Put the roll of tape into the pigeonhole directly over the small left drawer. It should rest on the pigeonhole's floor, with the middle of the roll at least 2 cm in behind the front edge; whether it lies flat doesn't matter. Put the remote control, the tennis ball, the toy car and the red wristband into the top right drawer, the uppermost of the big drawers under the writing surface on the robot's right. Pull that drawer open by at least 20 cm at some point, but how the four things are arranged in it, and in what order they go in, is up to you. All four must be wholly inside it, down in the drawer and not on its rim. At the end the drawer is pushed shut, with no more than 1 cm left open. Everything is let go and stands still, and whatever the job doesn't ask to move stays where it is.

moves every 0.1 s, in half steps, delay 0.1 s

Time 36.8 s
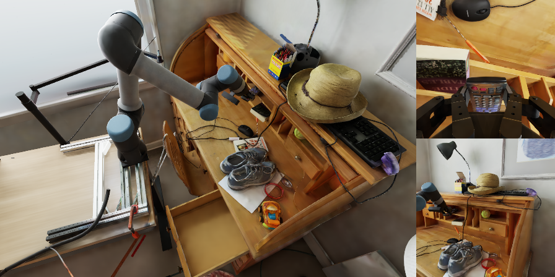C552 R557683467546577544431499573046

R455482480
R431488469
R405490456
R396490450
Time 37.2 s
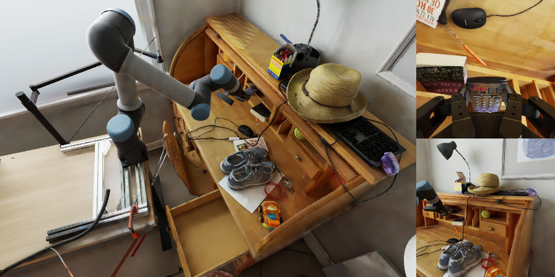C552 R548681463546577544431499573046

R395490434
R400490423
R413490397498504501490
R424492380497506502490
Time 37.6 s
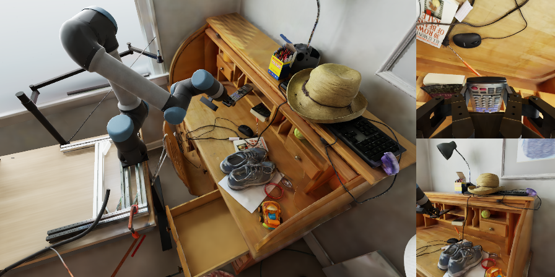C552 R527679448546577544432499573046

R437494364497508502490
R443494362497506502490
R446496360498506504490
R448496359498506504490
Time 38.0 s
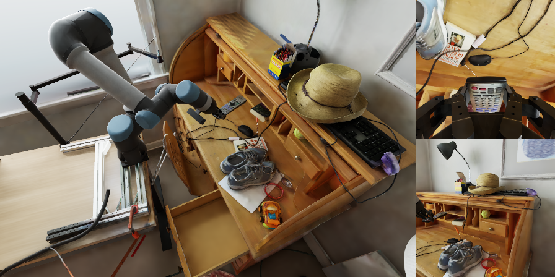C552 R518678426546579540435500576046

R448496359498508504490
R448492359497508502490
R448492359497508502490
R447492357497508502490
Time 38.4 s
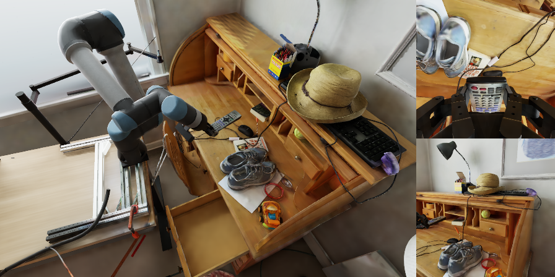C552 R507678397546581537439499579046

R451498357497508502490
R453504356495506503490
R460514356496506505490
R463520353495506506490
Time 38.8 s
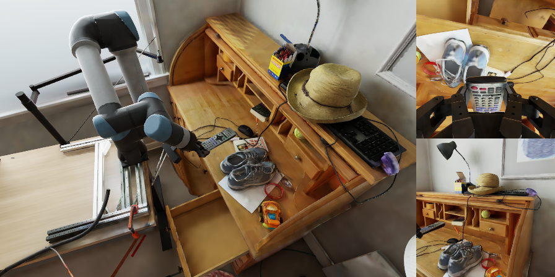C552 R498679371546583533442500581046

R472532355496508508490
R476538354494506509490
R484550359494506509490
R488556361494504509490
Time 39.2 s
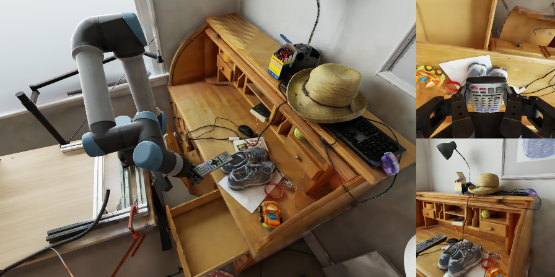C552 R493686344542586528445499584046

R495564364494506509490
R498568366493504512490
R502576371493504512490
R501582374493504512490
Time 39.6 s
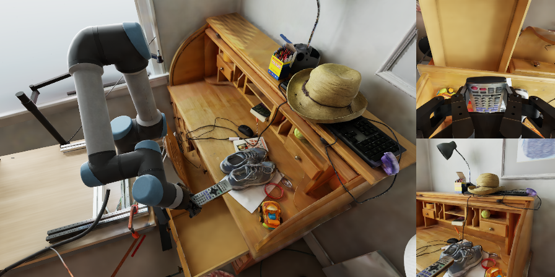C552 R493697323538589524447499585046

R501598391494506509490
R502610407494504509490
R504622435495502506490
R505626453496502505490
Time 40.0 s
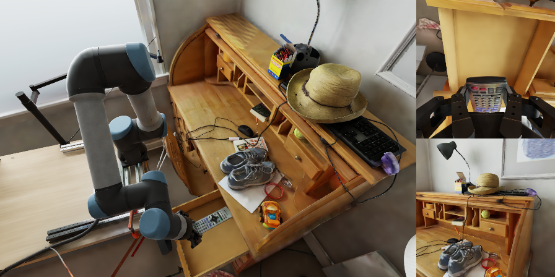C552 R493715304533592520449499586046

R504632478498502504490
R504634492
R509636503
R513636508
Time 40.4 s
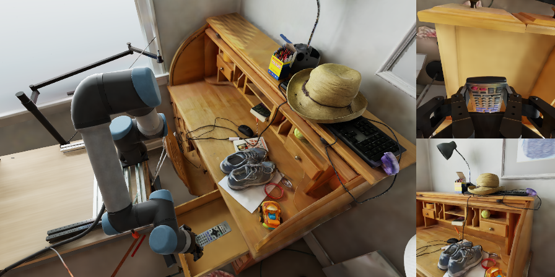C552 R494742299531593518450500587046

R535622520502500496490
R553608529506500491490
R577584539510500486490
R587570540512500482490
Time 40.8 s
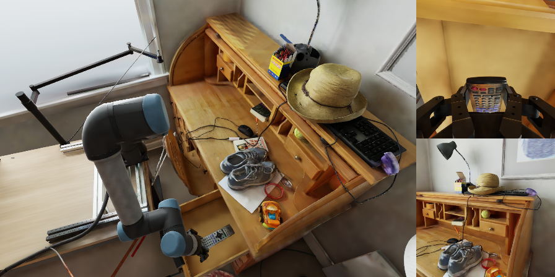C552 R501760302534592520450500587046

R594560543513500479490
R594560543513500479490
R585554539510500483490
R574548534509500484490
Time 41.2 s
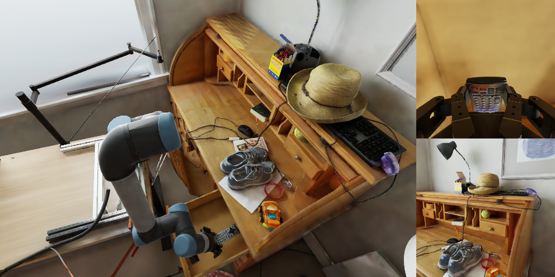C552 R518772310545585526450499587046

R557540524507500488490
R548534521505500489490
R535526515504500492490
R529522514503500493490
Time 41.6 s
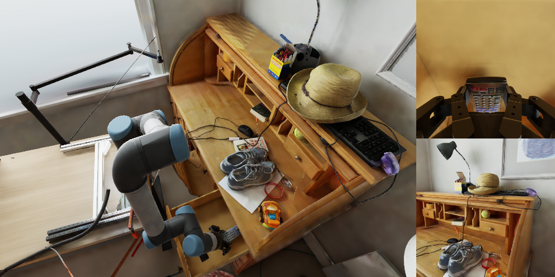C552 R529779315552580530450500587046

R517514508502500496520
R509508503502500499520
R503502501500500500520
R503502501500500500515
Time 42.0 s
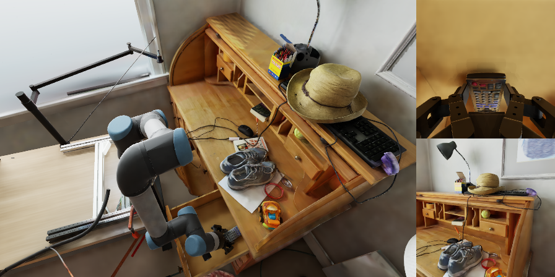C552 R531781316553579531450500587057

hold
hold
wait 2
R492488496
R484478491
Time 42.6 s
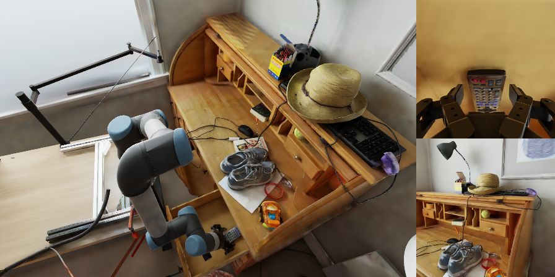C552 R531781316553579531450500587066

R466446482499500503500
R456424474498502504500
R452394475495508511500
R455382480491514516500
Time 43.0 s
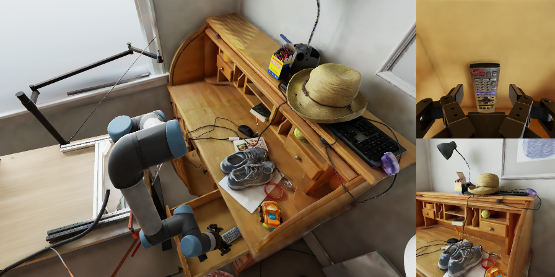C552 R525771313552580530451499587066

R462370490490518524500
R466370492487520528500
R477370499489526529500
R481372501489530527500
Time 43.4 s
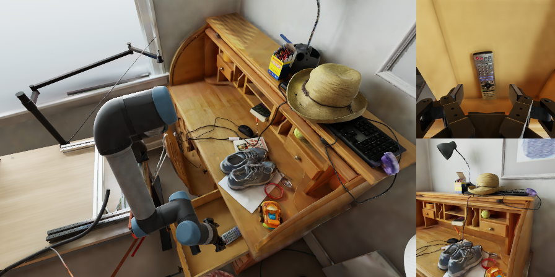C552 R518746311540590518463498593066

R500382510494540526500
R512392514495546525500
R533412521500556522500
R546424522501560516500
